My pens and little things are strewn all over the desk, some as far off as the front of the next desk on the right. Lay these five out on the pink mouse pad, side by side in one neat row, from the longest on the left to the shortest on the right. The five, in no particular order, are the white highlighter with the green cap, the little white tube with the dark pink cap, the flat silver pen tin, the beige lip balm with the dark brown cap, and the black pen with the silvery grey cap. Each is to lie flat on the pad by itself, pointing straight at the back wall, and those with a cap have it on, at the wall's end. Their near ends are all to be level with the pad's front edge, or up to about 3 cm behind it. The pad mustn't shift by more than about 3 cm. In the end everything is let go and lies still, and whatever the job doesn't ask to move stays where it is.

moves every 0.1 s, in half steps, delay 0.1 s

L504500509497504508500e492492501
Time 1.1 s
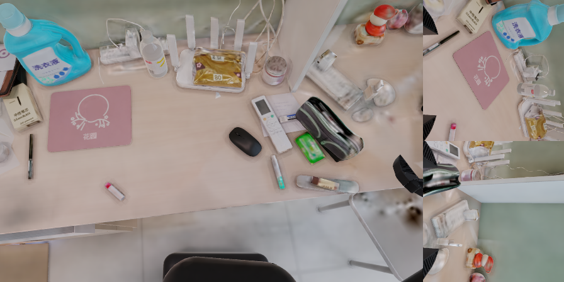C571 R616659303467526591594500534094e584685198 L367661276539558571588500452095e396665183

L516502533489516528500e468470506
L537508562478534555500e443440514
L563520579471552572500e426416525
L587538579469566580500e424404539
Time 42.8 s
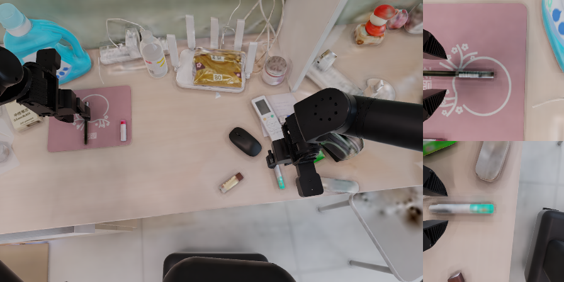C571 R549703302500600500402500479032e601590268 L398701335499600508599500512040e397601265

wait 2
R501508492
R503516484
R506522479
R506522477
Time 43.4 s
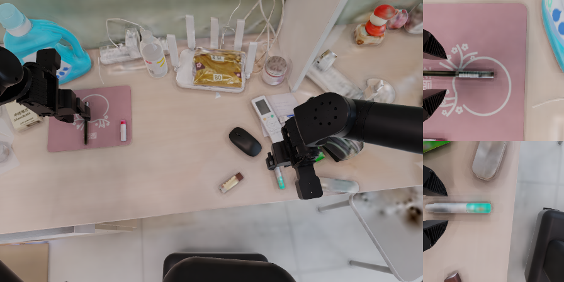C571 R549704300500600501402500479032e601590268 L398701335499600508599500512040e397601265

R505524485
R501526492
R501522496
R500516498
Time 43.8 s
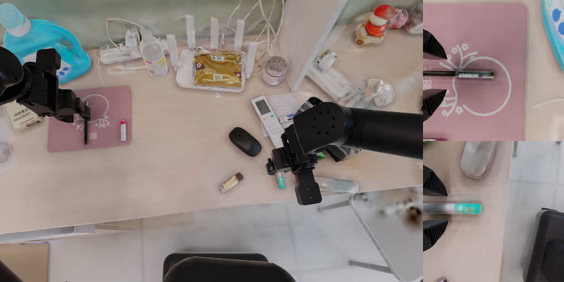C571 R549709298500600500402500479032e602592268 L398701335499600508599500512040e397601265

R500514498
R500512498
R500508498
R500504500500500502475
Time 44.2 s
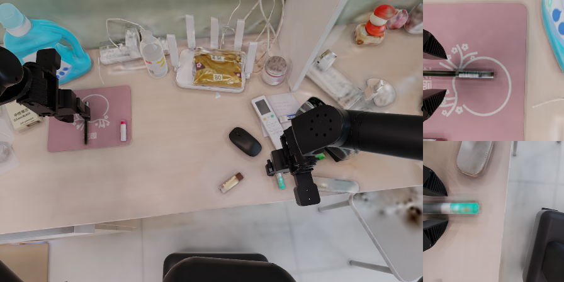C571 R549711298500600500402500479032e602594269 L398701335499600508599500512040e397601265

R500504500500500502475
R502502498498502500482
R502502498498502500494
R502502498500500500494
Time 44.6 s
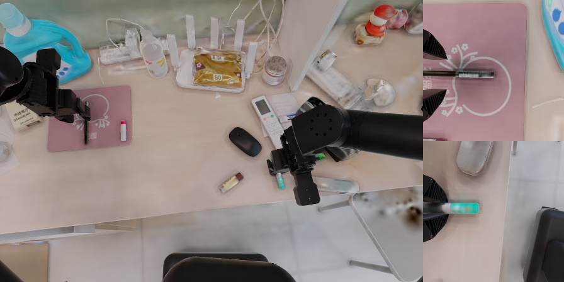C571 R549711298500600500402500480014e602594269 L398701335499600508599500512040e397601265

R500502498500500500494
R500490500
R500478500
R500470500
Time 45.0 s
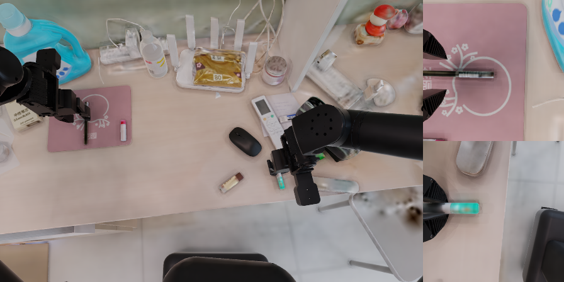C571 R549710298500600500402500480014e602593269 L398701335499600508599500512040e397601265

R500468502
R498468502500482500490
R497466504500466500490
R495476507502436500490
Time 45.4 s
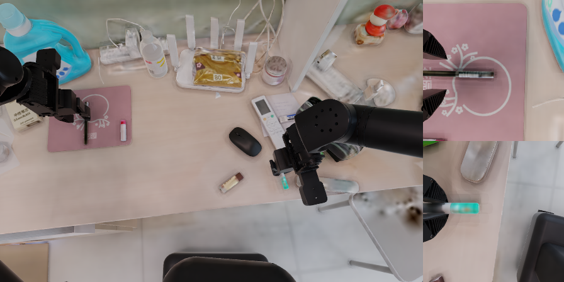C571 R550705296500600499404500471014e602591268 L398701335499600508599500512040e397601265

R495488507502412502490
R493494503500406502490
R492496501500406500490
R489496496500406502490
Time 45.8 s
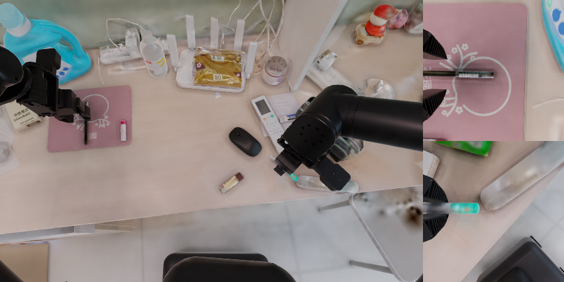C571 R551703299501600501439501421014e598589270 L398701335499600508599500512040e397601265

R489496492498404502490
R494498491498410500490
R496496491498442500490
R500498488498440500490
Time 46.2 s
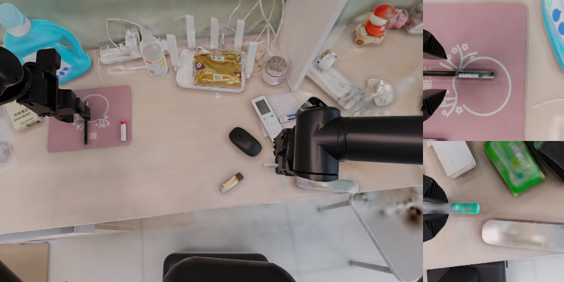C571 R549703298500600500498500400014e598589269 L398701335499600508599500512040e397601265

R500498498500458500490
R506498489498488500490
R502498498
hold
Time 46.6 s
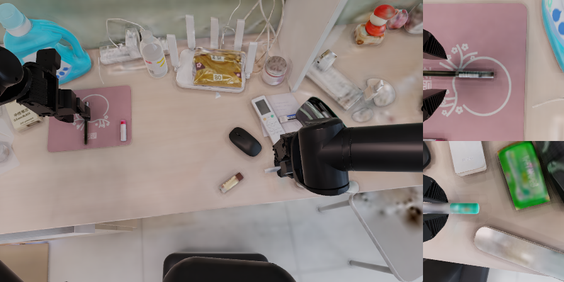C571 R550703298500600500520500402014e599586268 L398701335499600508599500512040e397601265

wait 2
R482496507500494498490e488502508
R439490519501478496490e458510529
R378482531501460496490e424524551
R331478524500450500490e402538559
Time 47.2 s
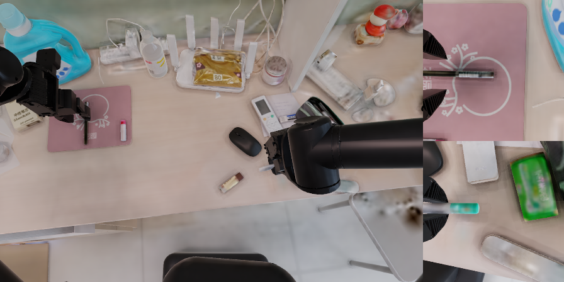C571 R542701300503600500531499405014e593588271 L398701335499600508599500512040e397601265

R308474503499452504490e395548554
R324474486499462506490e407548540
R377480481499476508490e439536523
R447492490497490504490e476518508
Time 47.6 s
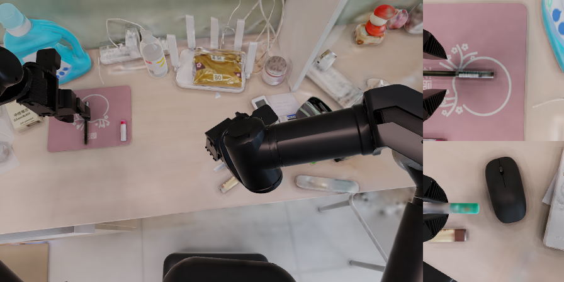C571 R509696300501600501558500419014e576595281 L398701335499600508599500512040e397601265

R488498498
hold
hold
hold
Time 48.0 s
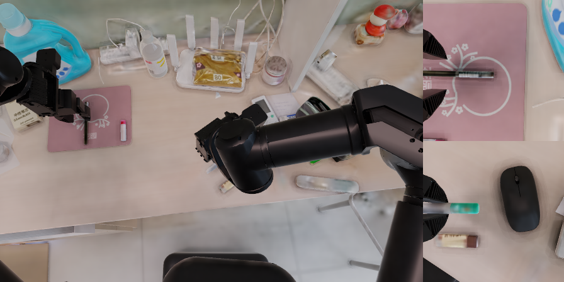C571 R505696300501600500560500420014e573597282 L398701335499600508599500512040e397601265

R498512500
R498524500
R500524500
R500526500
R500528502
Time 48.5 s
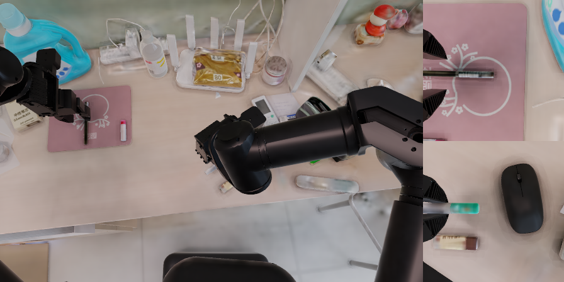C571 R505699300500600500560500420014e572600282 L398701335499600508599500512040e397601265

R502526500e503526505
R502524500e506528503
R500528498
R500522498
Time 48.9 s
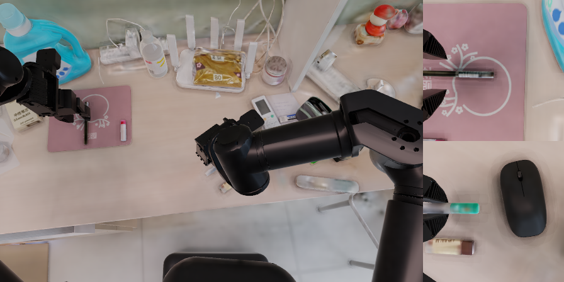C571 R505704300500600500561500421014e572604283 L398701335499600508599500512040e397601265

R500522500
R502524500
R502522500
R502516500
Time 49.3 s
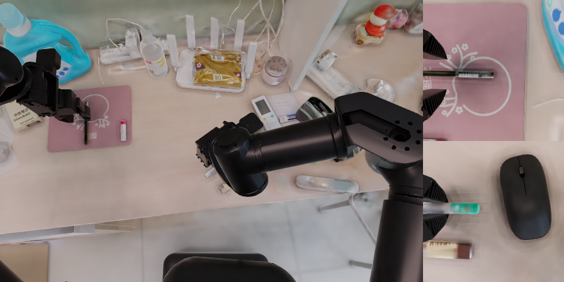C571 R505708300500600500560499420014e572607283 L398701335499600508599500512040e397601265

R500514502e506522501
R500512500e506522501
R500510498
R500502502500502502514
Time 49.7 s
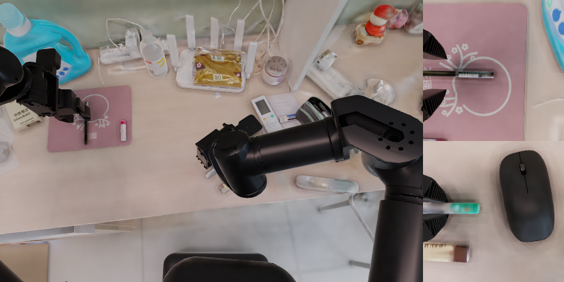C571 R505711299501600500561499421014e572610283 L398701335499600508599500512040e397601265

R502500502502502500511
R502500500502500500509
R498500500
hold
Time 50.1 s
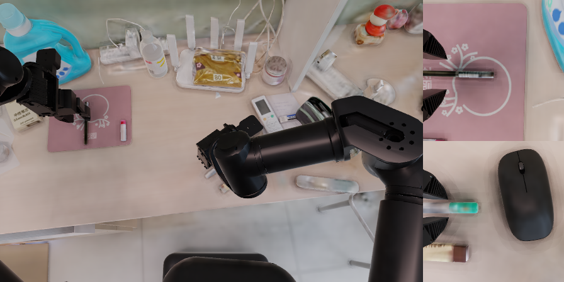C571 R505711300500600500560500420023e572611283 L398701335499600508599500512040e397601265

hold
hold
R502490500
R502478500
R500470502
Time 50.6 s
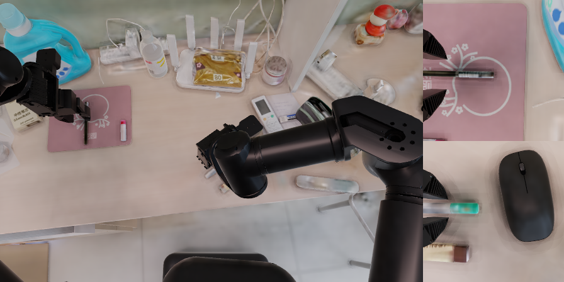C571 R505710300500600500560500420024e572610283 L398701335499600508599500512040e397601265

R500468502
R500468500500500500530
R500468500500500500530
R500482500500500500523e506500499
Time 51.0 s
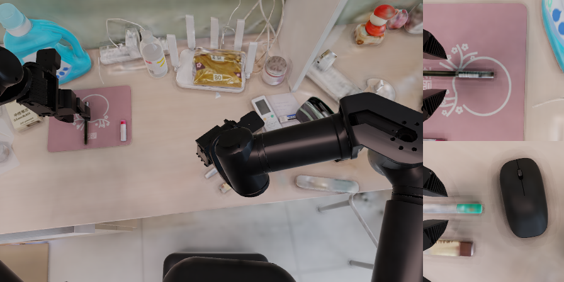C571 R505704300500600500560500420038e573607283 L398701335499600508599500512040e397601265

R500492500500500500508e506508499
R501500496
hold
hold
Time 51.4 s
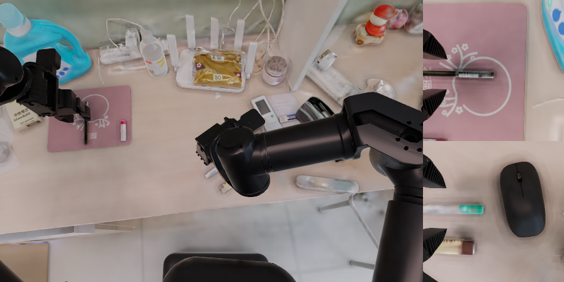C571 R505703300500600500561500420053e575607283 L398701335499600508599500512040e397601265

hold
R501500496498502502500e506506499
R504502491495508507500e525520496
R511502486489514514500e553538489
R521500484486520520500e579554480
R537500485485526524500e598566465
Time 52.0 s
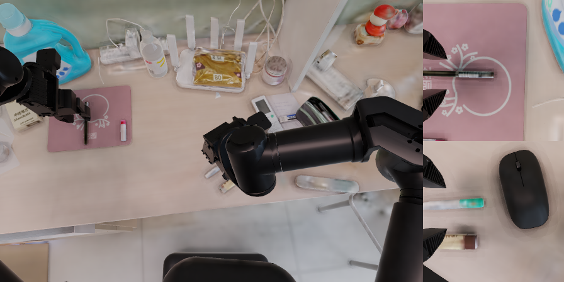C571 R506703298493600496555500416053e582612281 L398701335499600508599500512040e397601265

R557500486487532526500e612572445
R581502491488538522500e617570426
R603504493489542516500e616562410
R625506493494544511500e611548394
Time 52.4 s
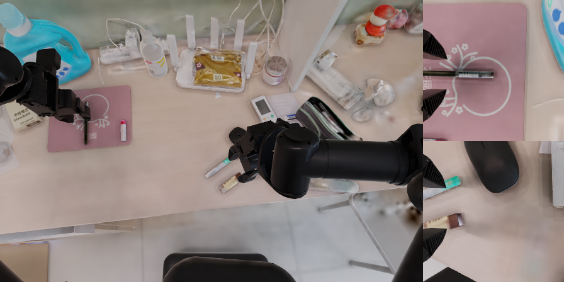C571 R520703297476597491533500406053e604625269 L398701335499600508599500512040e397601265

R643506488497544504500e605530383
R652506479498540498500e589510380
R649502473499536492500e574492385
R640498469501530486500e557478401
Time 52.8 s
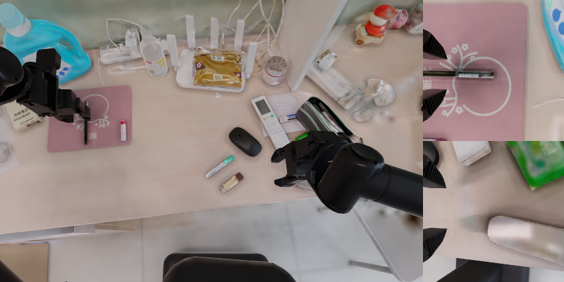C571 R550704294473596498503499400053e624630247 L398701335499600508599500512040e397601265

R618494469501524486500e541472418
R588492474500516488500e528474438
R552494483501508492500e515482464
R520498493e505494487
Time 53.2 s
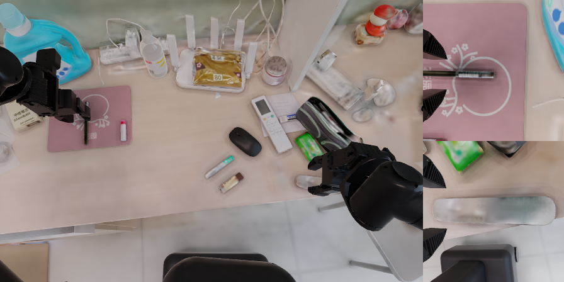C571 R572703289482598502488500401053e632626231 L398701335499600508599500512040e397601265

R504500499
hold
hold
hold
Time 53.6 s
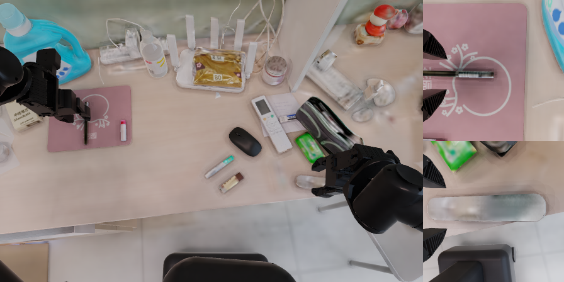C571 R573703288483598502487500401053e633625229 L398701335499600508599500512040e397601265

R510506500
R519512497
R525514496
R525516496
R527518495
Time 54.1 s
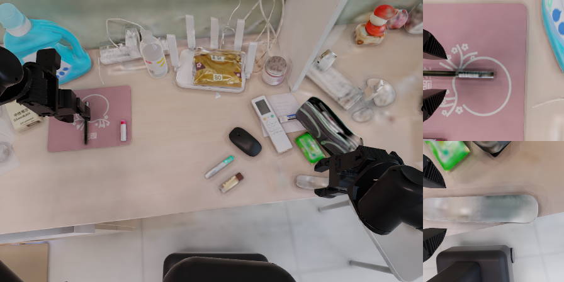C571 R576704288482598503488501401053e633623227 L398701335499600508599500512040e397601265

R525516495
R515522497
R507528497
R503526496
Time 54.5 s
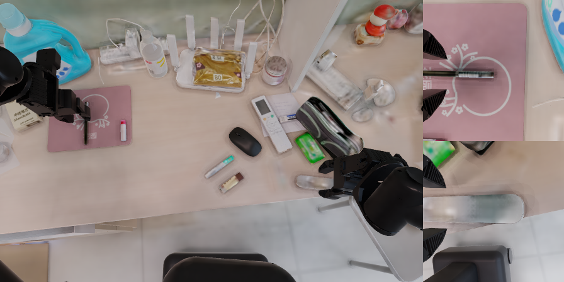C571 R580708288483598503488501401053e634622225 L398701335499600508599500512040e397601265

R500518498
R500512500
R500510500
R500506500500500500474
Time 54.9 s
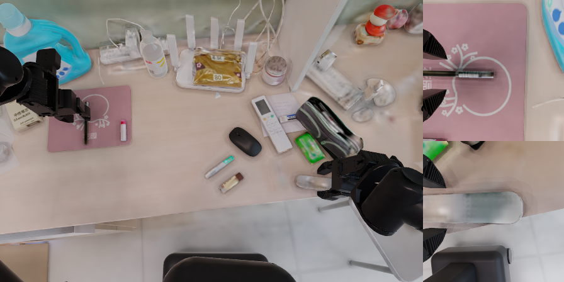C571 R580711288483598503487500401053e634623225 L398701335499600508599500512040e397601265

R500504498500500500474
R500502498500500500480
R500502498498500500491
R502502500498500500491
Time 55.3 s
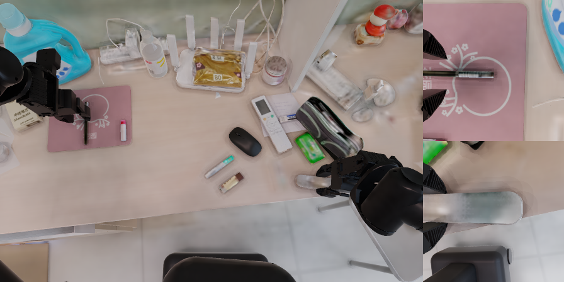C571 R580711288483598503488500401037e634623225 L398701335499600508599500512040e397601265

R500502498500500500491
R500492498
R500482498
R500472500
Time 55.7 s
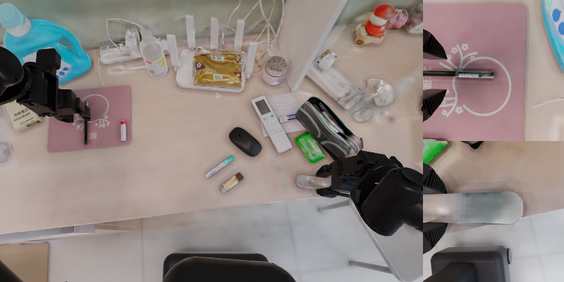C571 R580711287483598502488500401036e634623225 L398701335499600508599500512040e397601265

R501468506
R501468506
R501468504
R499468504
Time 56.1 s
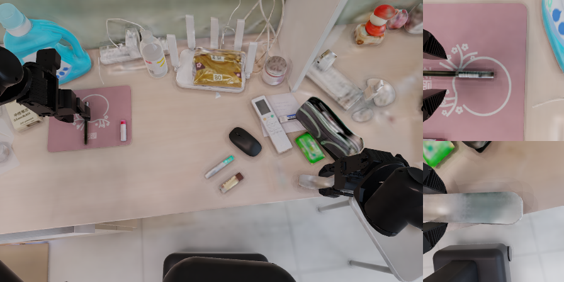C571 R580706287483598502488500401036e634621224 L398701335499600508599500512040e397601265

R499468506
R499468506
R501468504
R501468504
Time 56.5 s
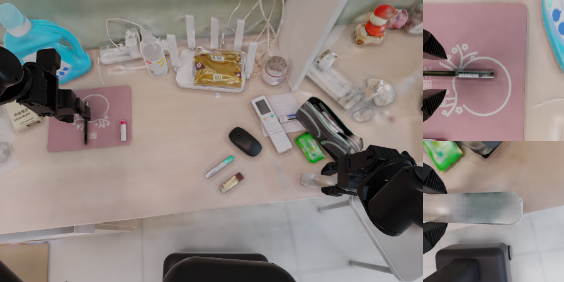C571 R580701287483598502488500401036e635620224 L398701335499600508599500512040e397601265

R501468504
R499478504
R499488504
R499494504
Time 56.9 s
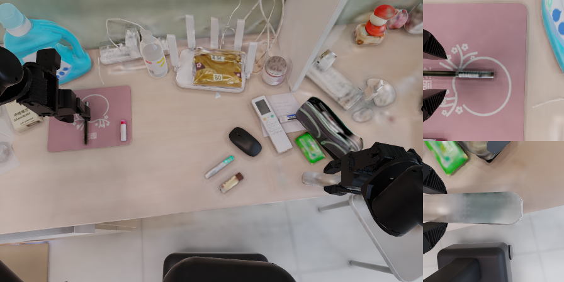C571 R580697287483598502488500401036e635619223 L398701335499600508599500512040e397601265

R501494504
R501494504
R500496502
hold
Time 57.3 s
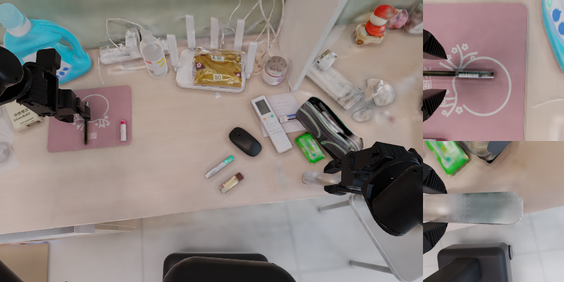C571 R580696287483598502488500401036e635619223 L398701335499600508599500512040e397601265

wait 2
R493500503e499504506
R475502512499496506490e495512517
R449508521498492512490e490522535
R427510529497488516490e484530552
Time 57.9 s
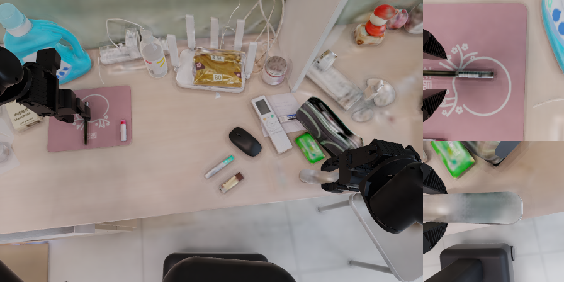C571 R577696289480598502489500401036e634620226 L398701335499600508599500512040e397601265

R404506535499484518490e475532569
R385504540499480518490e464532583
R368498543499476518490e452528597
R355494538497474516490e438518606
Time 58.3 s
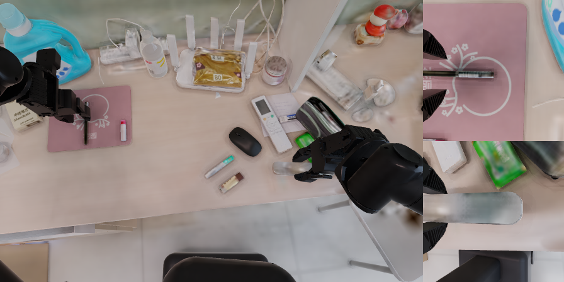C571 R556697296468595497502498400036e628626240 L398701335499600508599500512040e397601265

R351488534498470512490e425506610
R351484527501468508490e413490610
R352482520501466504490e404476604
R362482511502466498490e393462596
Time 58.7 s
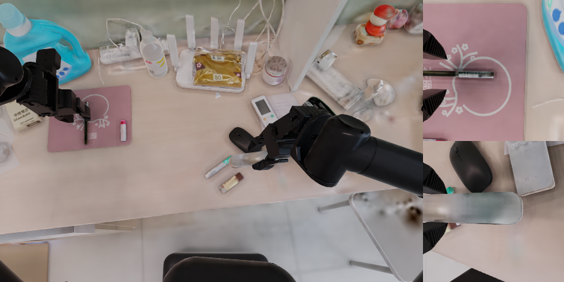C571 R525694302462592488524497403036e612626262 L398701335499600508599500512040e397601265

R375484505505468493490e387452585
R389488504508470487490e385442570
R404490503509472485490e386438554
R420492504511476484490e393438539
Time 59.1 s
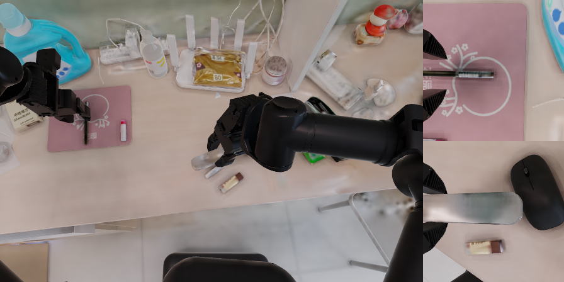C571 R499690302470594483545498411036e590617278 L398701335499600508599500512040e397601265

R436496506513480484490e402442525
R450498505513482484490e414448515
R464500508511486486490e430458507
R476500508508492489490e449470503
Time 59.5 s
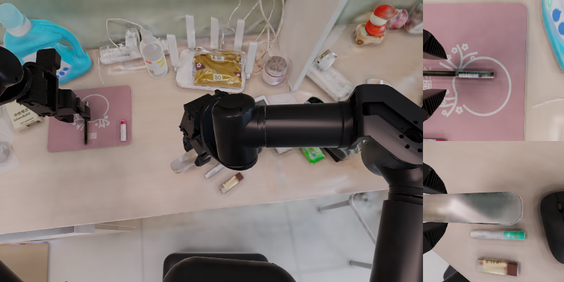C571 R486689303482598487558500418036e571606283 L398701335499600508599500512040e397601265

R489500506505496493490e471482501
R497502504e490492500
hold
hold
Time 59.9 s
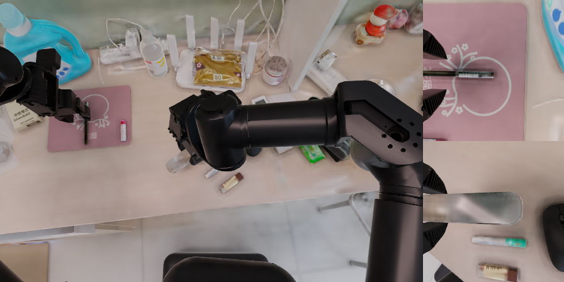C571 R484689304486599490560500420036e565603283 L398701335499600508599500512040e397601265

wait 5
R500512500
R500524500
R500524498
R500526498
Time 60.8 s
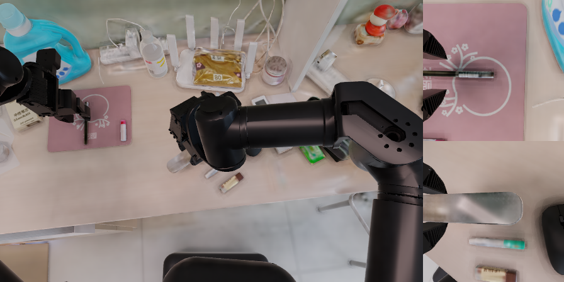C571 R484691304487599490560500420036e565604284 L398701335499600508599500512040e397601265

R500528500
R500524498e504530503
R500524498e504532503
R499528494
